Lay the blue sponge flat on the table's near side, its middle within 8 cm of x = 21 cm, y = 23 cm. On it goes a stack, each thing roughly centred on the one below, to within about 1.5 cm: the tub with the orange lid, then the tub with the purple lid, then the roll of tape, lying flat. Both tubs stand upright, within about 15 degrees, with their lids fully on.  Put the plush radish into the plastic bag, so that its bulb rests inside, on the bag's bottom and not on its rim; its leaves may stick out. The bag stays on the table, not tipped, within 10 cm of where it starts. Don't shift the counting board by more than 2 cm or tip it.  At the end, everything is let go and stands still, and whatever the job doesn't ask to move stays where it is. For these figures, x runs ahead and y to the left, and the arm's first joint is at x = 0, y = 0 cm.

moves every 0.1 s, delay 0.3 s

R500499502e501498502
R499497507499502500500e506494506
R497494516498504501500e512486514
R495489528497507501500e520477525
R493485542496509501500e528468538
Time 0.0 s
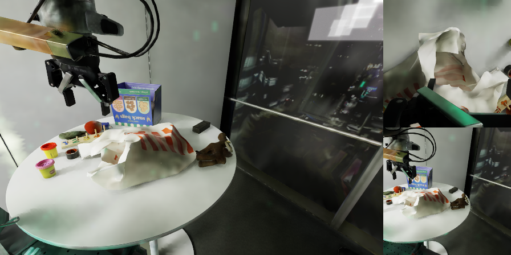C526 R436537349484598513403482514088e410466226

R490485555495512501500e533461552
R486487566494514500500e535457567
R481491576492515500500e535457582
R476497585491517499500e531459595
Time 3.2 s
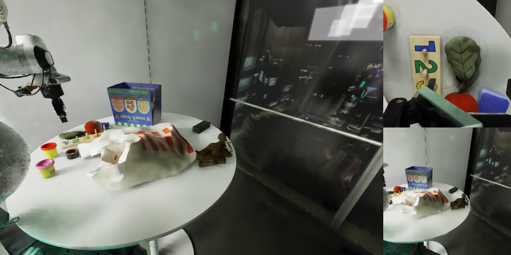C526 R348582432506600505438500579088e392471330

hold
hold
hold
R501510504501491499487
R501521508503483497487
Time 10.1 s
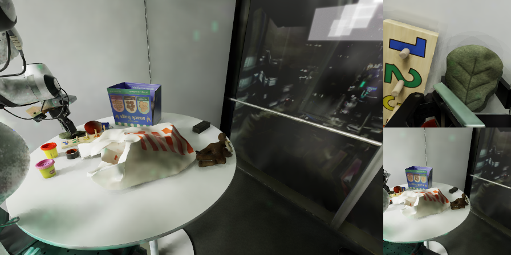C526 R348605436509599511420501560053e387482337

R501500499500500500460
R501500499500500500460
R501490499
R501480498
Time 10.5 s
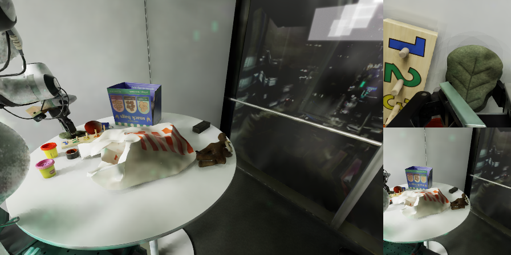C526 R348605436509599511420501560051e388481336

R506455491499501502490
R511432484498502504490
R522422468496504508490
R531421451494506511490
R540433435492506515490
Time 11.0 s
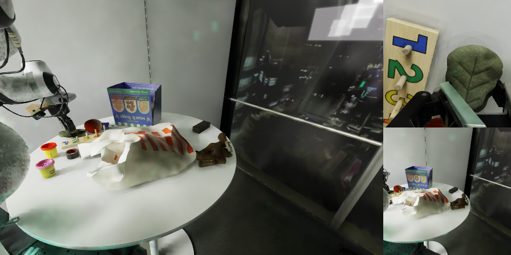C526 R349599436509599510420501561051e390477334

R545444424490506517490
R548455418490507519490
R549461415490508520490
R548466415491508521490
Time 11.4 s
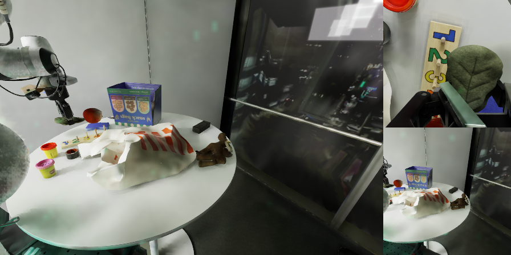C526 R359579424499600503426497568051e400463322

R548469415491509521490
R548472417492509521490
R549473419493509521490
R549476421495508520490
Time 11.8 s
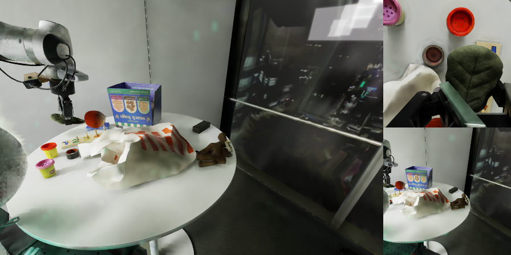C526 R374570402481598492435494576051e414451305

R548477423496508519490
R544481429498507517490
R539484436499506515490
R527489455501504511490
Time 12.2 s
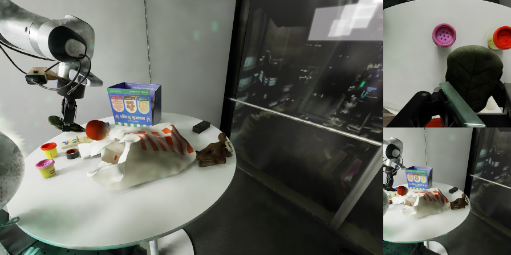C526 R389566382467593485443493582051e423447288

R519494471503503508490
R509496487504501505490
R505496496503500503490
R503495502503499502490
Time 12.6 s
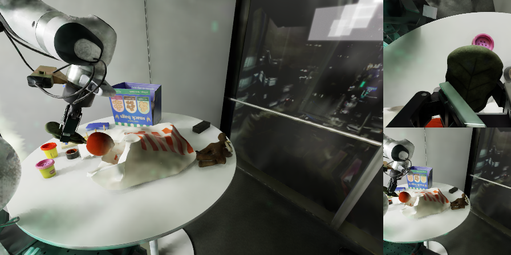C526 R402564362454587483450491586051e430447271

R503494505503499502490
R503494506504499502490
R503494506503499502490
R503494506503500501490
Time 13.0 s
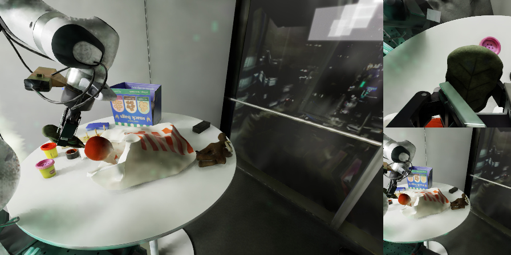C526 R402564360453587483450490586051e431447267

R503495506
R502496505
R501497504
R500499503
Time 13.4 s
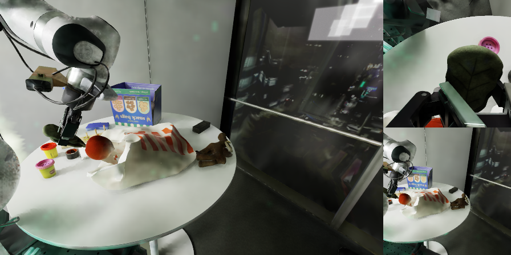C526 R403563360453587484449488585051e432447267

hold
hold
hold
hold
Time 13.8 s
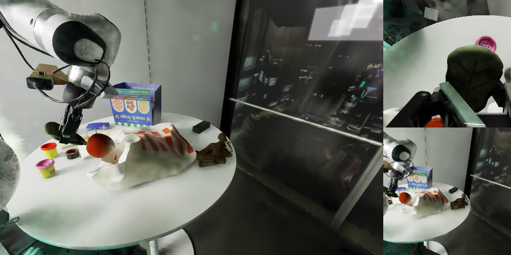C526 R403562361452587485450487585051e432447266

hold
hold
hold
hold
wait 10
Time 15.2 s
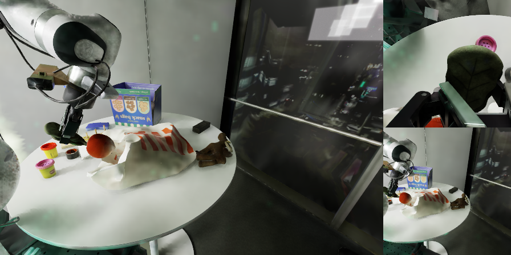C526 R403563361452587485450487586051e431447267

R502505500
R504509501
R509519502500499500490
R513527502501498500490
R517532503501498499490
R520534504
R521532506500498499490
R522530509501497498490
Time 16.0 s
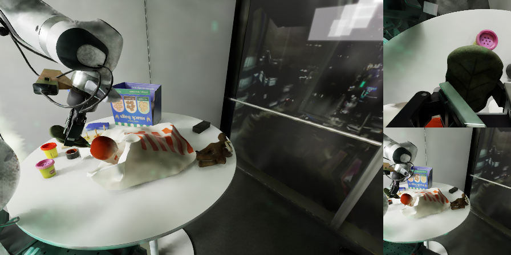C526 R405567363453587486449487585051e431447271

R523527514501496497490
R522524518502496496490
R520524521502495495490
R518524523503494494490
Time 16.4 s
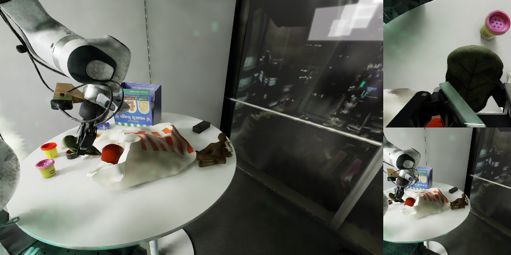C526 R411577365456589486448488584051e429446280

R513523520502494494490
R508521517502494494490
R504516512502495495490
R502512508501495497490
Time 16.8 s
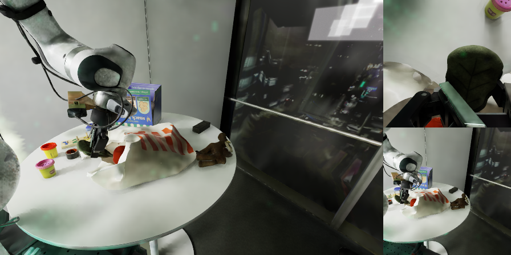C526 R416584372462591487444489582051e428447289

R501507504501496498490
R502505501500497499490
R502503499500498499523
R501501498500498500523
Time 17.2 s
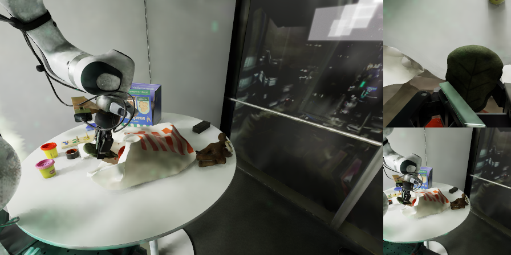C526 R417587375466593487441490580051e426448295

R501501498500498500523
R501501498501498500516
R501501498500498500508
R501501498
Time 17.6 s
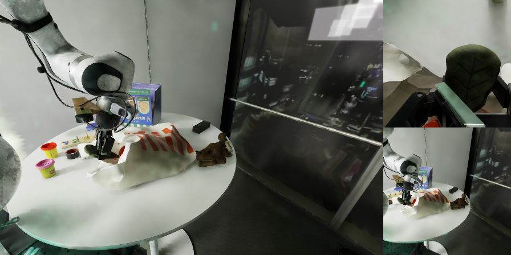C526 R417588375466593487441490580067e426448296

R501501498
R501500498
R502500499
R502500499
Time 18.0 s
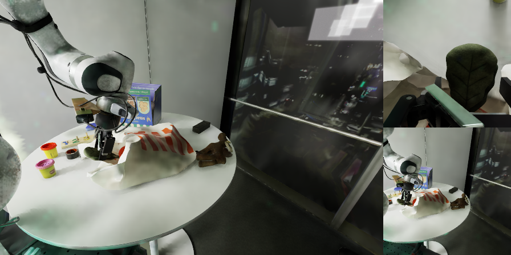C526 R417588375466593486440490579075e426448296

hold
hold
hold
hold
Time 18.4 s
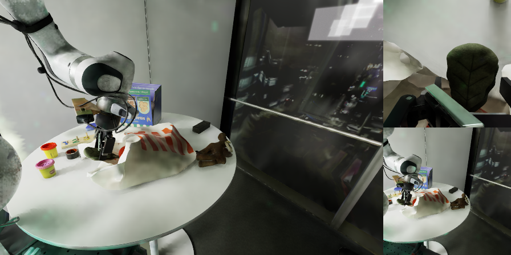C526 R417588375466593486440490579075e426448296

R499487501500500499513
R497474504500500499513
R484464525501503498510
R471456544501506497500
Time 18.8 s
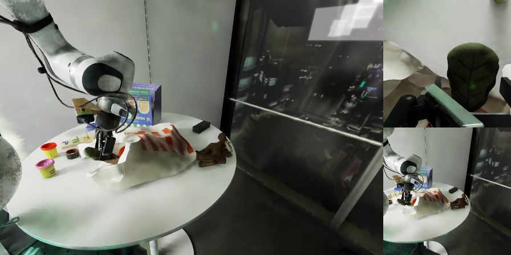C526 R417588375467593486439490579078e426448296

R460462560500508495500
R454473568499509493500
R453488573498510491500
R455500576498511490500
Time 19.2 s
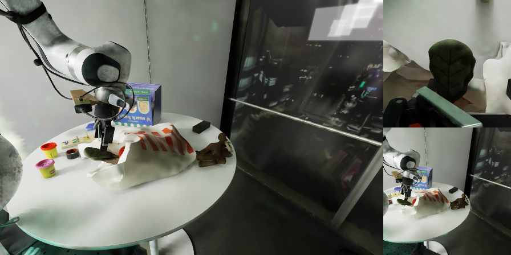C526 R414581383469594489440489579088e425448296

R456509579497512489500
R457512581498513489500
R457514583499514488500
R456514583499514488500
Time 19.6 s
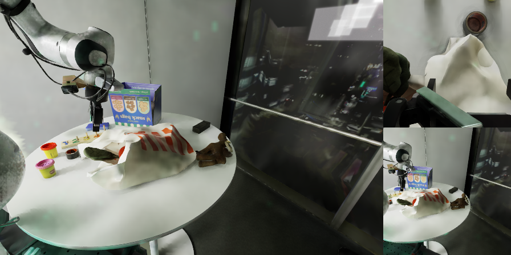C526 R400574403475597494446491584088e419450304

R455515583499514489500
R454515583499513489500
R454517583499513490500
R454519583499512491500
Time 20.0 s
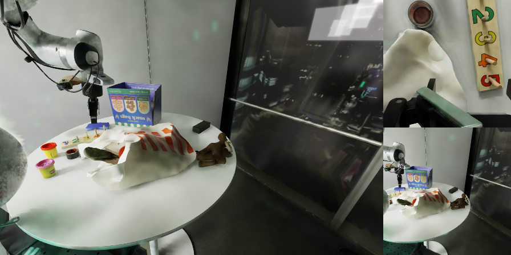C526 R388576425486599498455495589088e409459320

R458521578498510492500
R461523572498509494500
R471522557499507496500
R479517546500505498500
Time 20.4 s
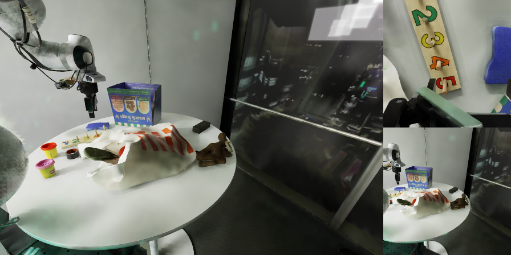C526 R375580447495600501465498593088e399475336

R489508530500504499500
R496503517499503500500
R499500509499503501500
R500498505499503501500
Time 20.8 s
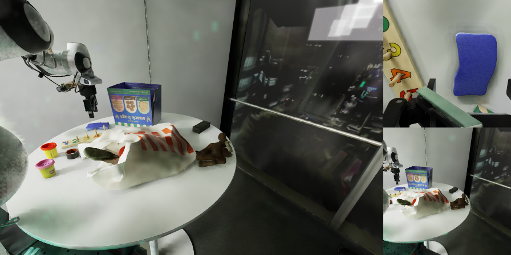C526 R365587462501600501468500595088e394495348

R500498501498503501500
R499499499498503501500
R499501500498503501500
R498502500
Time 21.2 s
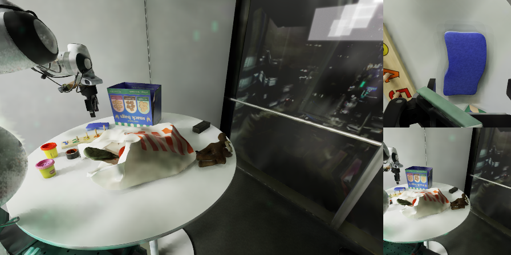C526 R365587465501600501468499595088e394500350

R498502500
R498502500
hold
R499499499
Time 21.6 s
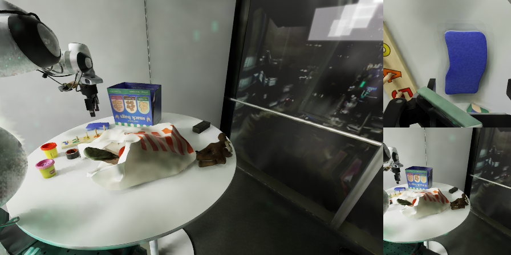C526 R366587465501600500471501596088e394502351

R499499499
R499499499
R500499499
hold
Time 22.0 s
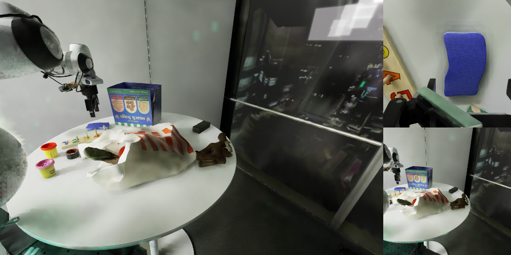C526 R365587465500600499471501596088e395503351

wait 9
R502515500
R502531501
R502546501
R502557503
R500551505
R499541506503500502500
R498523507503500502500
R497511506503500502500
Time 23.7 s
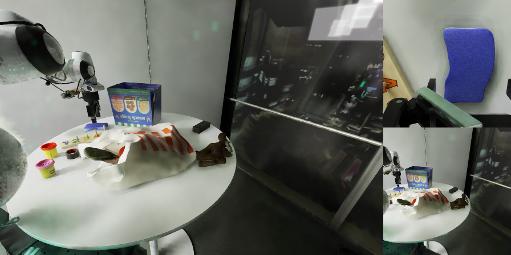C526 R366598463502600497471503596088e394506352

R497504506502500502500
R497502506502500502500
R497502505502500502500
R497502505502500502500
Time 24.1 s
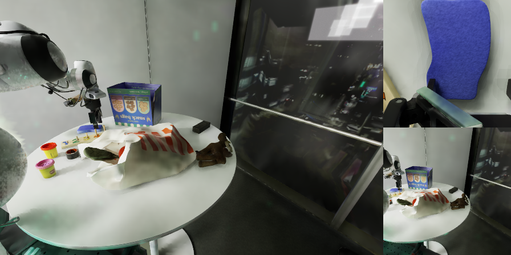C526 R367605464502600498471503596088e394510353

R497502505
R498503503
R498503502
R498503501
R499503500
